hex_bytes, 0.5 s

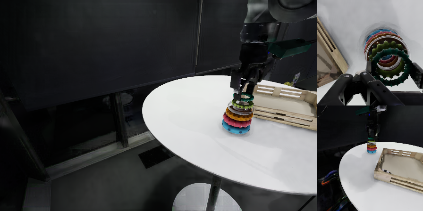R 280 225 473, 0 100 0, -86 0 -51, 63. Camera 360, -2 47 88, 100 4 0

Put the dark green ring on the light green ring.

81E7FC875800800800BEF
